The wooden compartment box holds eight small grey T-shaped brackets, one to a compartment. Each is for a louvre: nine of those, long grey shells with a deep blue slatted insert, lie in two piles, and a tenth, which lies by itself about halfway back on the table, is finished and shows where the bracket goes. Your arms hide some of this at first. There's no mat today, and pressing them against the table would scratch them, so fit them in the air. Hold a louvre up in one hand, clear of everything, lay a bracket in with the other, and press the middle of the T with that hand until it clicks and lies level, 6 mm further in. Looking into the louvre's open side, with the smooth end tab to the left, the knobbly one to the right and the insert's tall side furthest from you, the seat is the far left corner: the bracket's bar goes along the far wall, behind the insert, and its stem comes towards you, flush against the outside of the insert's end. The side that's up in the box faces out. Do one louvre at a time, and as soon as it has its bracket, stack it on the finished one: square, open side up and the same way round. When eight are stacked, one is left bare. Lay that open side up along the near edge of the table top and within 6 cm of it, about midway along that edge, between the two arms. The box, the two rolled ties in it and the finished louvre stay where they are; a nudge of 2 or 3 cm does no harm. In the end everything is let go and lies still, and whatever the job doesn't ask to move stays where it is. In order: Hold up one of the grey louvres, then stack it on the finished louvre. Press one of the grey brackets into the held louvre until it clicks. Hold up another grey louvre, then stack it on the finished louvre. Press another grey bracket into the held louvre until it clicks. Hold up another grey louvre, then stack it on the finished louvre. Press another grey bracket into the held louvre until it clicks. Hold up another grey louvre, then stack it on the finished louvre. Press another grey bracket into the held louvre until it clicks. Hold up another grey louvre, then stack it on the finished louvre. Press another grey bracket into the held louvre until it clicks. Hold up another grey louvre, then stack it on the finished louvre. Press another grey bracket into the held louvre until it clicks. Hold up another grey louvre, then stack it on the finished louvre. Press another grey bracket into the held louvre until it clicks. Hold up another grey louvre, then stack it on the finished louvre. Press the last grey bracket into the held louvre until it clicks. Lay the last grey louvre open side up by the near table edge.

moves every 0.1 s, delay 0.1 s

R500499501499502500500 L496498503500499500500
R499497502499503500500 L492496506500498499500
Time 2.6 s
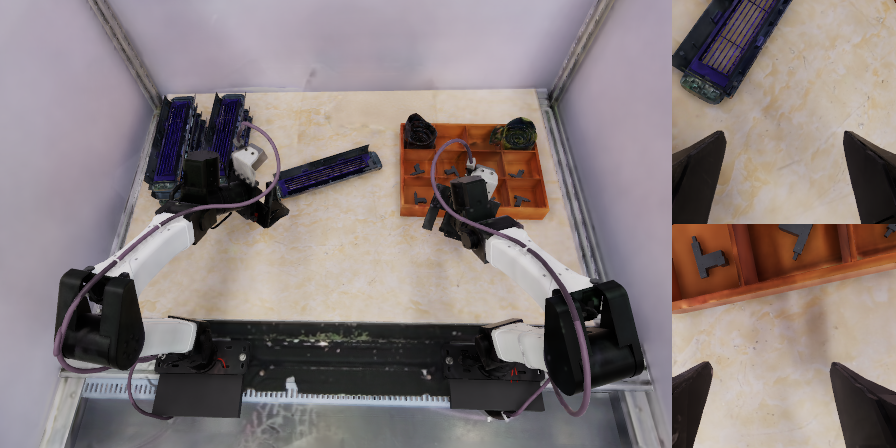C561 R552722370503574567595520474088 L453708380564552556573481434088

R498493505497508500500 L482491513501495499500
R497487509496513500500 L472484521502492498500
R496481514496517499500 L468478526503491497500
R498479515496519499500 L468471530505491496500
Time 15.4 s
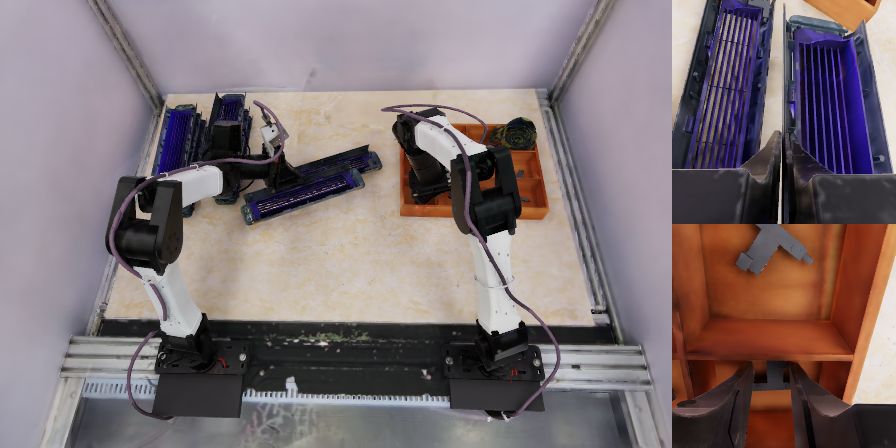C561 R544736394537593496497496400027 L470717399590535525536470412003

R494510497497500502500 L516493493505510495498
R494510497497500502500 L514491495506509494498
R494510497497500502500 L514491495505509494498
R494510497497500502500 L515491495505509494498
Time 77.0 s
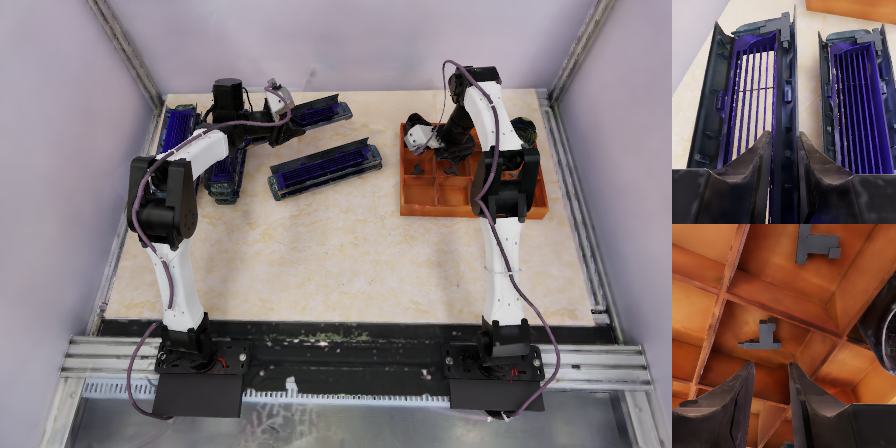C561 R559726415477597494468498595026 L469705431588530537533518407018

R497492497 L501494502503501500490
R499492499 L501497501
R499492500
R500492501
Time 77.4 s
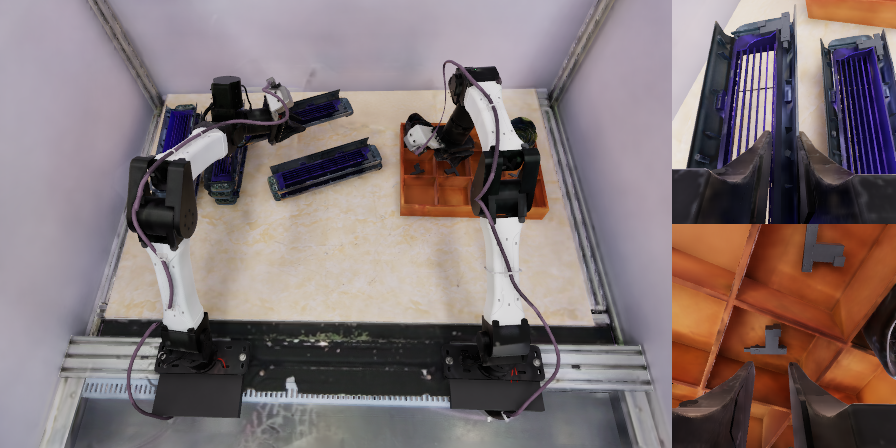C561 R559726414475597492468500595026 L469703431589528537532521408018

R500493501
R500493501
R500495501
hold
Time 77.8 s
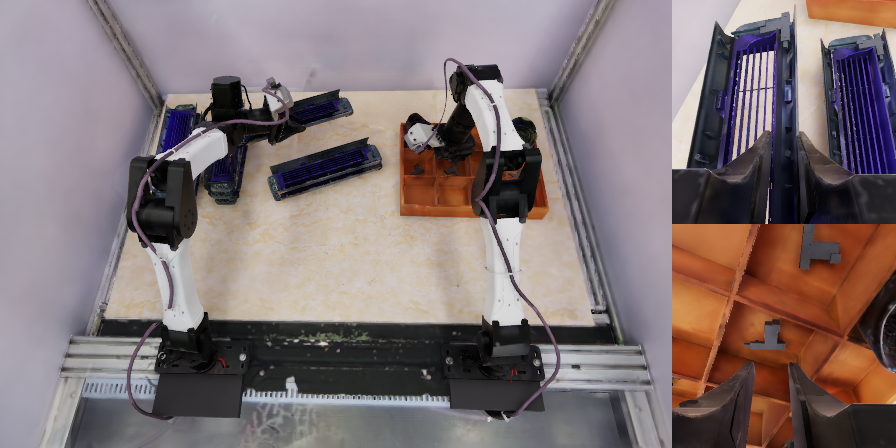C561 R559723414475597494468498595026 L469703431589528537532521408018

R500504500
R500505500
R500505500
R500505500
R500504500
R500504500
R500504500
R500504500
R500503501
R500502502
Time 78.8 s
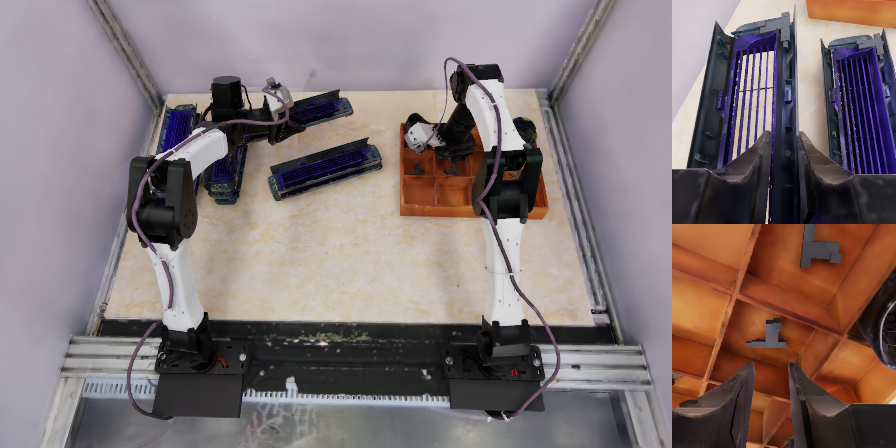C561 R559723414475597493468498595026 L469703431589528537532521408018

R500502502
R500502502
R501502502
R501501501
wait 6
R500503501500500500505 L503500497
R500505500500501500505 L506501494
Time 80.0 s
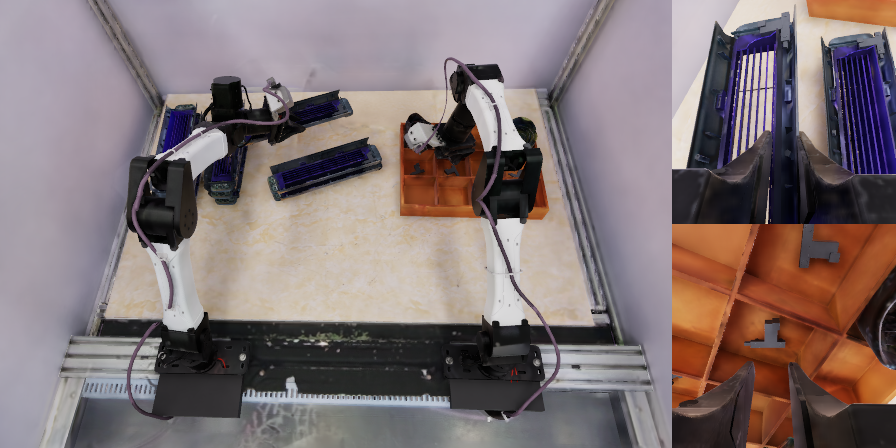C561 R559723414475597494468498595027 L469703431588529537532521408018

R500510500 L513504485
R499514498 L520507476
R499516496498502500500 L530508466
R499513497 L535501462
